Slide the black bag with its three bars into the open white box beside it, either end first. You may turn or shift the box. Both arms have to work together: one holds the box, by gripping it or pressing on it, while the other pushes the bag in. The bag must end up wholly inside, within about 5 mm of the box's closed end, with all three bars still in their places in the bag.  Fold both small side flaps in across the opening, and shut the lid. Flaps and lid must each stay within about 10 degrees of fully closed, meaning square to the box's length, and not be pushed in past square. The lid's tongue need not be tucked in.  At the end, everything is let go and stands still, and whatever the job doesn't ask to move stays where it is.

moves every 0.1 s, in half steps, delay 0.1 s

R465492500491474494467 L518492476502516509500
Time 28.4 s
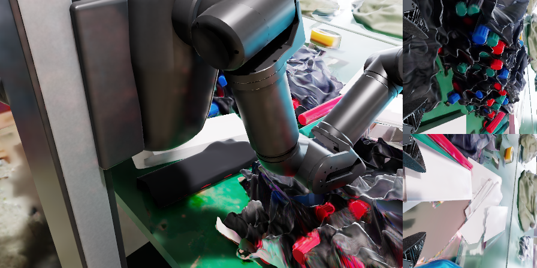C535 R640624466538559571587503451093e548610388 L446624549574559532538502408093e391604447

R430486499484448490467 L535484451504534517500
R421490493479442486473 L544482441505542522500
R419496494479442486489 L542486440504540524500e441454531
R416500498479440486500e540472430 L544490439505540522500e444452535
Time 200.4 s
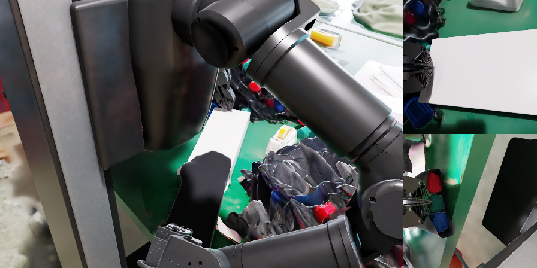C535 R492671391506571570405483526000e560585334 L525668529535593511409531527000e419582524

R508496525 L497510503
R507496529 L496510499
R509496531 L495512497
R510494535 L495510497
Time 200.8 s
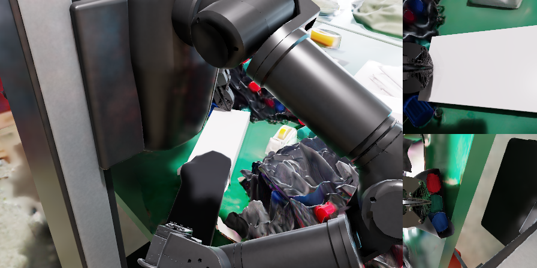C535 R491672391506572569405483526000e560585334 L525668529535593511409531528000e419582523

R511494540506502500500 L497510497
R512492544507502498500 L497510497
R511490546509504498500 L495510497
R507492531 L495510497
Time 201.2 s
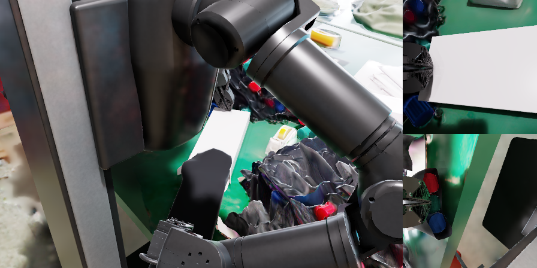C535 R492672394507572569405484526000e560586335 L525668529535593512409531528000e419582523

R508492535506502501500 L495510497
R508490533506502501500 L495510497
R508488535508502500500 L495510497
R509488537508502500500 L495510497
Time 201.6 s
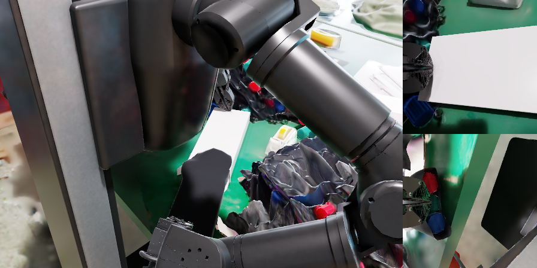C535 R492673394507572569405484526000e560586336 L525668529535593512409531528000e419582523

R511488540508502500500 L495510497
R511488540508502500500 L495510497
R511488540508504500500 L495510497
R510486542508504500500 L495510497
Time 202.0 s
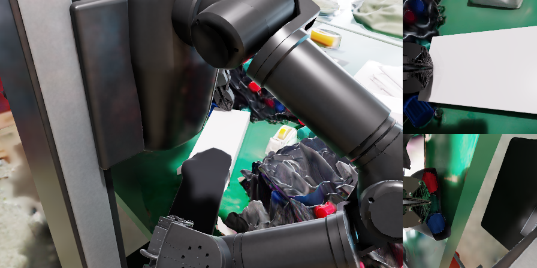C535 R492673396507573568405484526000e561587336 L525668529535593512409531528000e419582523

R510486542508502500500 L495510497
R512486544508502500500 L495510497
R514484545510504500500 L495510497
R513484547511504499500 L495510497
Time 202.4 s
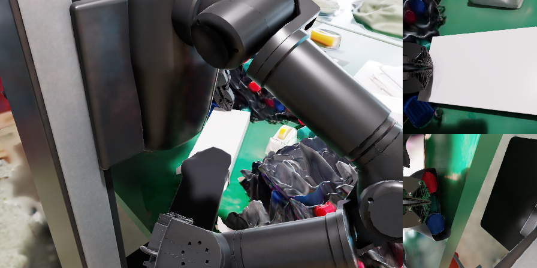C535 R492674397506573568405484526000e561587337 L525668529536593512409531528000e419582523

R513484547511504499500 L495510497
R513482547510504500500 L495510495
R511484538510502500500 L495510495
R512486534508502500500 L493510494
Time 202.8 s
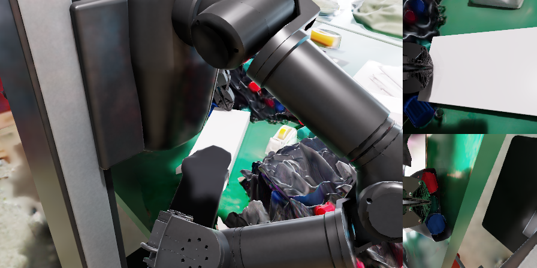C535 R492673399506573568405484526000e561587337 L525668529536593512409531527000e419582523

R515486532508504500500 L493510494
R515486532508504500500 L493510494
R515484532509504498500 L493510494
R515484532509504498500 L493510494
R513484532510502500500 L493510494
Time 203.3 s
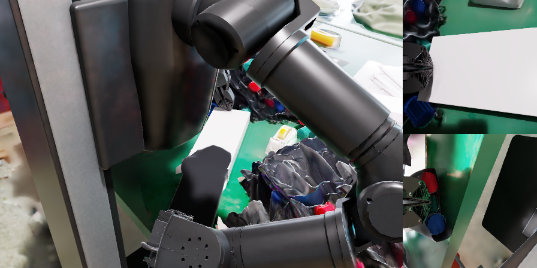C535 R492673399507573568405485526000e561587337 L525668529536593512409531527000e419582523

R510486533510502500500 L493510494
R513486532508504500500 L493510494
R513486532509504498500 L493510494
R513486532508504500500 L493510494
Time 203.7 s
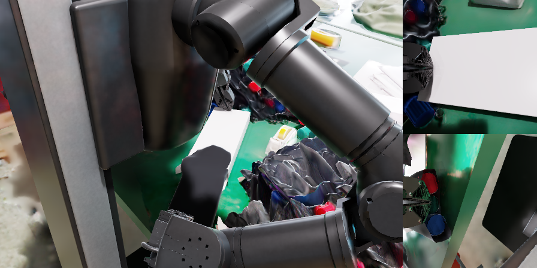C535 R492673399507573568405484526000e561587337 L525668529536593512409531527000e419582523

R511484532508502500500 L493510494
R511484532510502500500 L493510494
R511486532508502500500 L493510494
R513486532508504500500 L493510494
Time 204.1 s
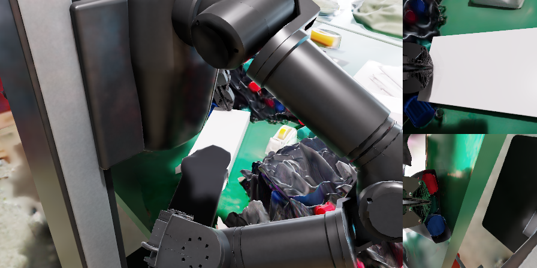C535 R492673399506573568405484526000e561587337 L525668529536593512409531527000e419582523

R512484534508504500500 L493510494
R514484536508504500500 L493510494
R513484540508504500500 L493510494
R514484543511502499500 L493510494
R515482547511502499500 L493510494
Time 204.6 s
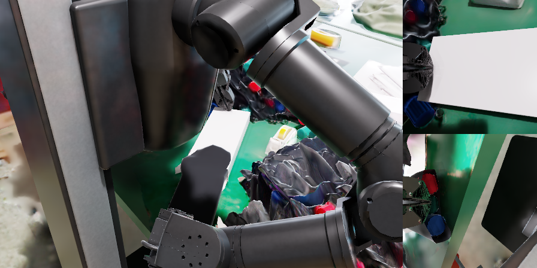C535 R492673399506573568405484526000e561587337 L525668529536593512409531527000e419582523

R516482549511504499500 L493510494
R516480553512504501500 L493510494
R516478558512504501500 L493510494
R518478558511504499500 L493510494
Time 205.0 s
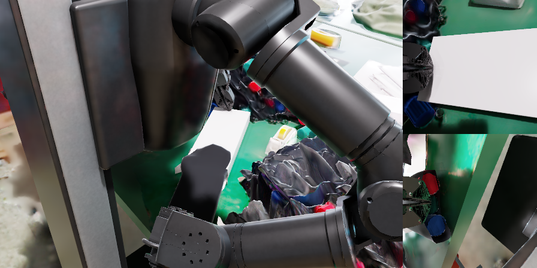C535 R492673400506573568405484526000e561588338 L525668529536593512409531527000e419582523

R500500500500500500500 L493510494
R500500500 L494510492
R499502489 L494510492
R499502489 L494510492
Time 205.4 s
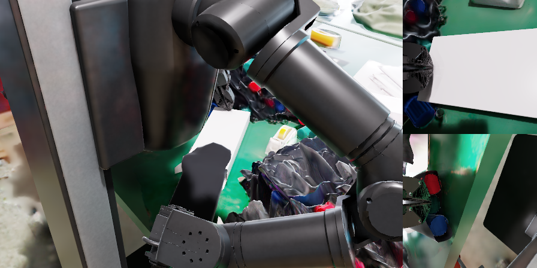C535 R492673401506573568405484526000e561588338 L525668530536593512409531527000e419582523

R500502490 L493510494
R500504492 L493510494
R500504492 L494510492
R501502494 L494510492
R504502499500500500500 L493510494
R507498504 L493510494
R509496506502500499500 L494510492
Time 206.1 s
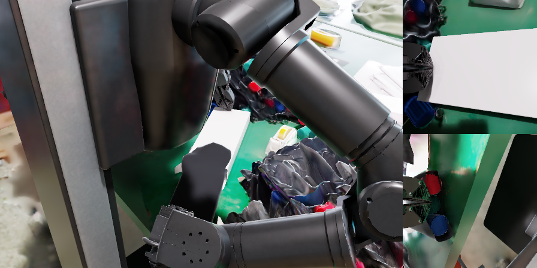C535 R492673401506573569405484526000e561588338 L525668530536593512409531528000e419582523

R510494511 L494510492
R511492515504502499500 L493510494
R512490517 L493510494
R513490522506502500500 L494510492
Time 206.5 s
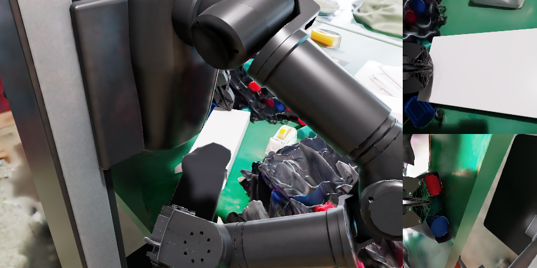C535 R493672401506573569405484526000e562587338 L525668530536593512409531528000e419582523

R513490524506502500500 L494510492
R512488526506502500500 L493510494
R512488528504502499500 L493510494
R513490530507502498500 L494510492
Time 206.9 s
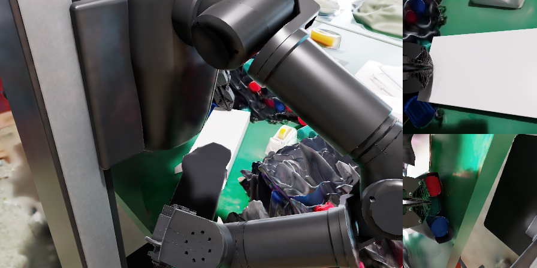C535 R493672401506573568405484526000e562587338 L525668530536593512409531528000e419582523

R513488532507502498500 L494510492
R514488534506502500500 L493510494
R514488536508502500500 L493510494
R514488536508502500500 L494510492
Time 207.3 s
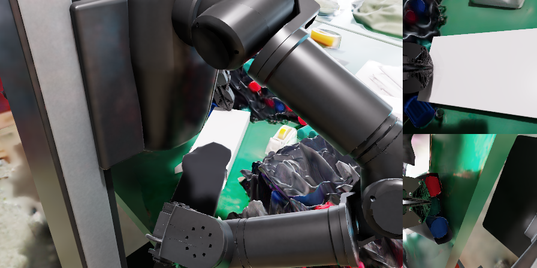C535 R493673402506574568405485525000e562587338 L525668530536593512409531528000e419582523

R515486539509504498500 L494510492
R515486541509504498500 L493510494
R513486538508504500500 L493510494
R513484538510502500500 L494510492
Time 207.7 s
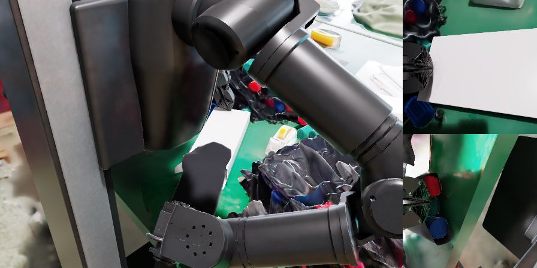C535 R494673402507574567405485526000e562587338 L525668530536593512409531528000e419582523

R514484536510502500500 L494510492
R514484534511502499500 L494510492
R514484534509504498500 L494510492
R512484534509504498500 L494510492
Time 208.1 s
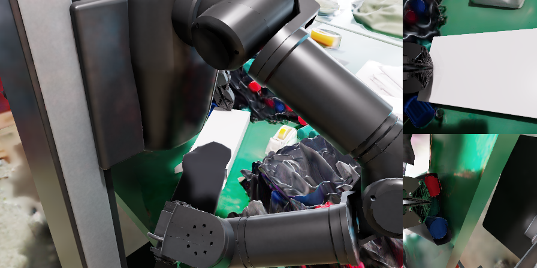C535 R494673403506574567404485525000e563587338 L525668530536593512409531527000e419582523

R512484534508504500500 L494510492
R512484534510502500500 L494510492
R512484534510502500500 L494510492
R512484534510504500500 L494510492
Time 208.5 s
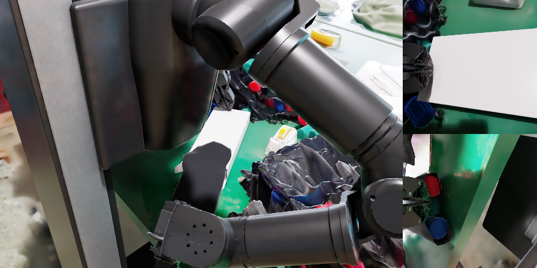C535 R494673403506574567405485525000e563587338 L525668530536593512409531527000e419582523

R512484534509504498500 L494510492
R512484534509502498500 L494510492
R510484533510502500500 L494510492
R512484534510502500500 L493510494
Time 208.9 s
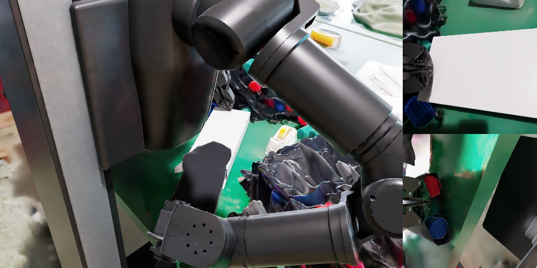C535 R494673403506574567404485526000e563587339 L525668530536593512409531527000e419582523

R512484534508504500500 L494510492
R513484532509504498500 L494510492
R513484532509502498500 L494510492
R510484533510502500500 L494510492
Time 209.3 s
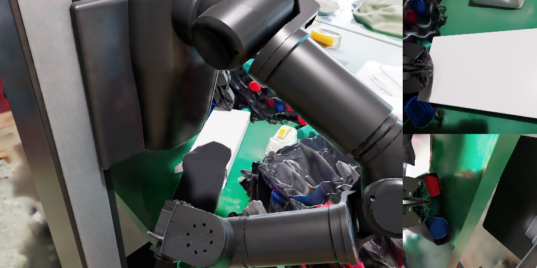C535 R494673403507574567405485526000e563587339 L525668530536593512409531527000e419582523

R510484533510502500500 L494510492
R511484532508504500500 L494510492
R513484532508504500500 L494510492
R506490518508502500500 L494510492
R501496502508502500500 L494510492
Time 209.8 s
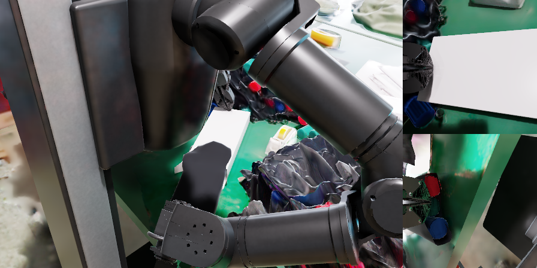C535 R494673403506573568405485525000e562587338 L525668530536593512409531527000e419582523

R494502484508502500500 L494510492
R485506468 L494510492
R479516453500500500540 L494510492
R476524447496500499540 L494510492
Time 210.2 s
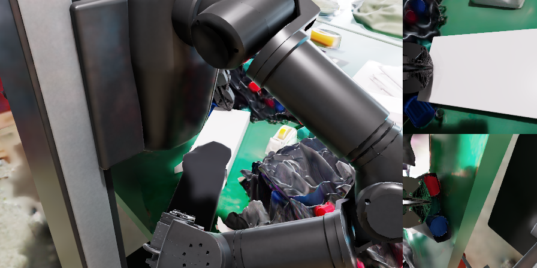C535 R492673399508569572405483526007e560589337 L525668530536593512409531527000e419582523

R481520462496500499540 L494510492
R487512478498498500524 L494510492
R496506499500498500512 L494510492
R501506511498500500505 L494510492
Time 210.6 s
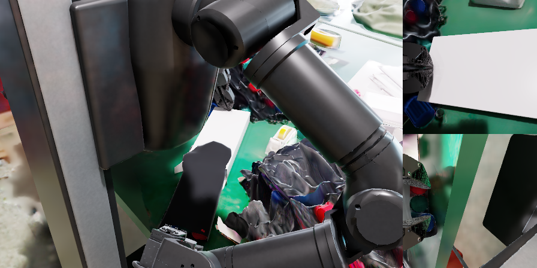C535 R489676394507570571405484526048e557591337 L525668530536593512409531527000e419582523

R505504522 L494510492
R508500527 L494510492
R508500525 L494510492
R507500520 L494510492
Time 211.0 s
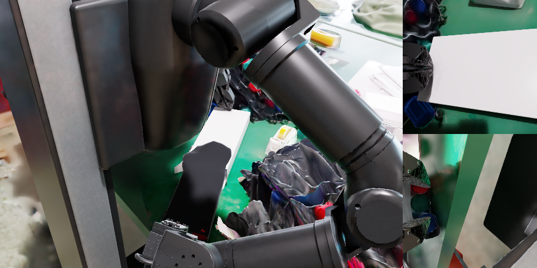C535 R490676399508570571405484527049e558591338 L525668530536593512409531527000e419582523

R506500518 L494510492
R504498517 L494510492
R506496518 L494510492
R508494518 L494510492
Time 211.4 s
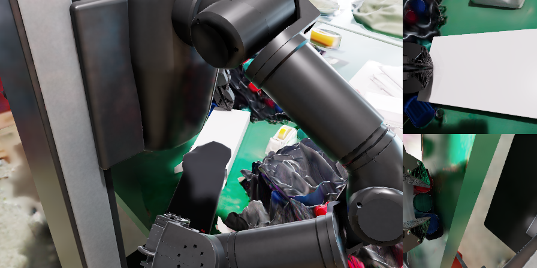C535 R491676401507571570405484527049e559591339 L525668530536593512409531527000e419582523

R508494518 L494510492
R506494518 L494510492
R506494516 L494510492
R508492518 L494510492
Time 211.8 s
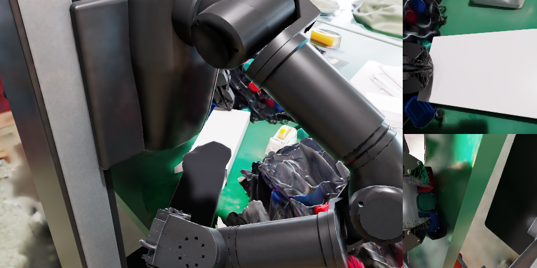C535 R491675404507571570405484526050e560591340 L525668530536593512409531527000e419582523

R510494519 L494510492
R509492521 L494510492
R509492523 L494510492
R510492525 L494510492
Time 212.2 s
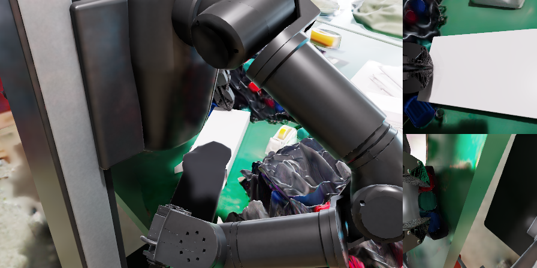C535 R491675404507572569405484526050e560590340 L525668530536593512409531527000e419582523

R512492528 L494510492
R511492530506502500500 L494510492
R513490532506502500500 L494510492
R512490534506502500500 L494510492
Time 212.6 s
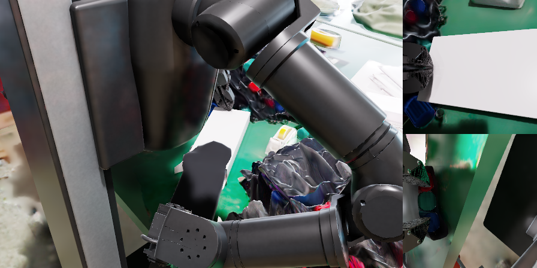C535 R491675404507573568405485526050e561590340 L525668530536593512409531527000e419582523

R514490536506502500500 L494510492
R513488538508502500500 L494510492
R513488538509502498500 L494510492
R515486541509504498500 L494510492
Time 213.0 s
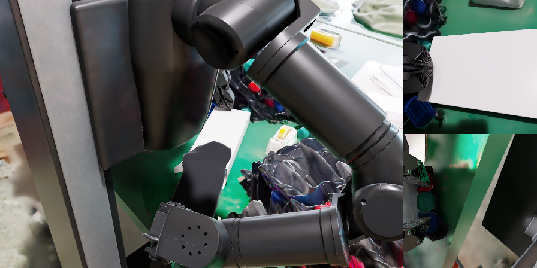C535 R491675404506574567404485525050e561590341 L525668530536593512409531527000e419582523

R516486543508504500500 L494510492
R516486545510504500500 L494510492
R516486545511502499500 L494510492
R518486544511502499500 L494510492
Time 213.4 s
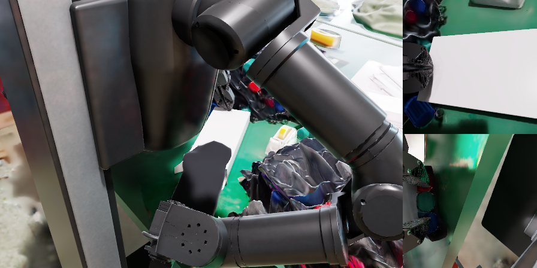C535 R491676405506574567405484525050e561590341 L525668530536593512409531527000e419582523

R518484544511504499500 L494510492
R518484542511504499500 L494510492
R518484542511504499500 L494510492
R518484542511504499500 L494510492
R518484542511504499500 L494510492
R518484542511504499500 L494510492
R518484542511504499500 L494510492
R518486542511504499500 L494510492
R519486540511504499500 L494510492
R519484540509504498500 L494510492
R519484540509504498500 L494510492
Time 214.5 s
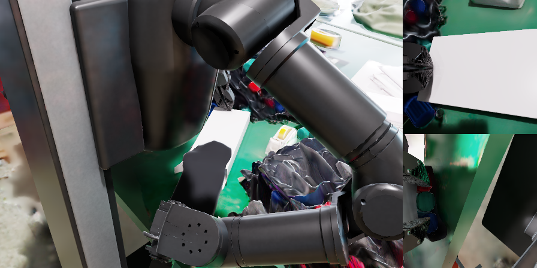C535 R491676405505574567404484525050e561590341 L525668530536593512409531527000e419582523

R519484540511504499500 L494510492
R500500500500500500500 L494510492
L494510492
R503498505 L494510492
R503498505 L494510492
R500498498 L494510492
R500498494 L494510492
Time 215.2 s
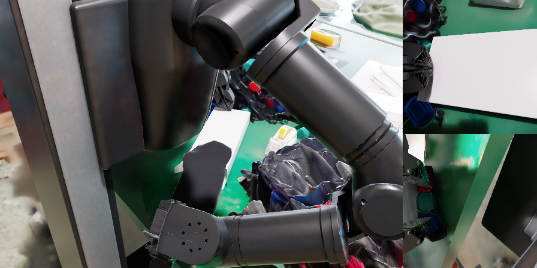C535 R490675405505574567404484525050e561590341 L525668530536593512409531527000e419582523

R500498494 L494510492
L494510492
L494510492
L494510492
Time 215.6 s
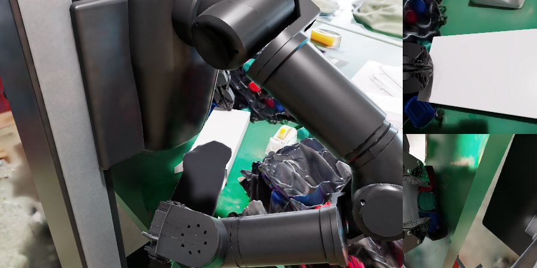C535 R490675405506573568404484525050e560591341 L525668530536593512409531527000e419582523

L494510492
L494510492
L494510492
L494510492
L494510492
L494510492
L494510492
L494510492
L494510492
L494510492
R500502502506502500500 L494510492
R500504506513506499500 L494510492
R500502508508504500500 L494510492
R501498511 L494510492
R502492515 L494510492
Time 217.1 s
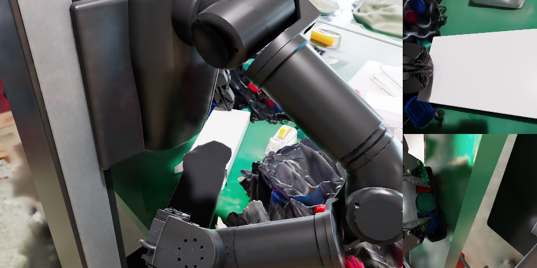C535 R491675405507570571405483527050e559592341 L525668530536593512409531527000e419582523

R506490518 L494510492
R505488522 L494510492
R506486524 L494510492
R508484527 L494510492
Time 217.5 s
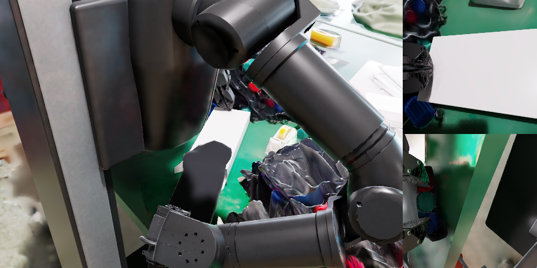C535 R491675405507572569405484526050e560591341 L525668530536593512409531527000e419582523

R509484529 L494510492
R509484531506502500500 L494510492
R510482533506502500500 L494510492
R510482535508502500500 L494510492
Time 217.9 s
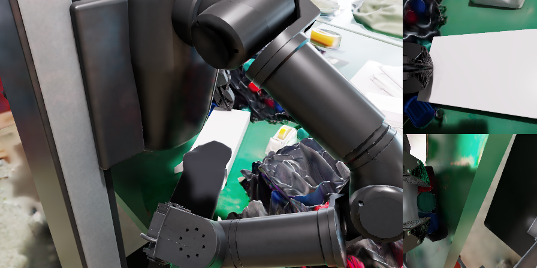C535 R491675405507573568405485526050e560591341 L525668530536593512409531527000e419582523

R509482537508502500500 L494510492
R511482538508502500500 L494510492
R511482540510504500500 L494510492
R513482540510504500500 L494510492
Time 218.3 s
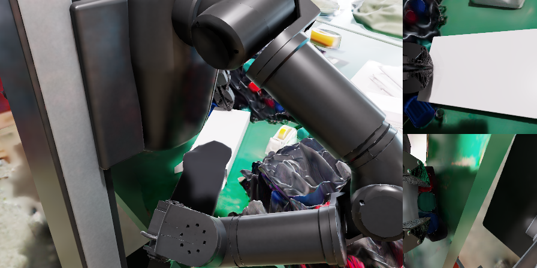C535 R491675405506573568404485525050e561591341 L525668530536593512409531527000e419582523

R512482542510504500500 L494510492
R514482545510504500500 L494510492
R514482545510504500500 L494510492
R515482547510504500500 L494510492
